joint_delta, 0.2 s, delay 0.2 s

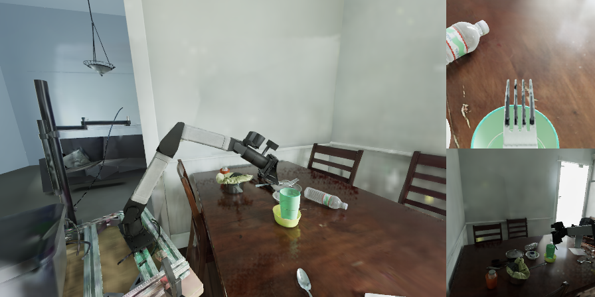R joints -31 123 104 -16 16 11, 483 -335 195, 53 -64 -55, -77 -64 1, 7. Camera -122 -618 482, 70 69 -20, 70 -72 -4

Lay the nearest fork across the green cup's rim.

R504596635483511508493
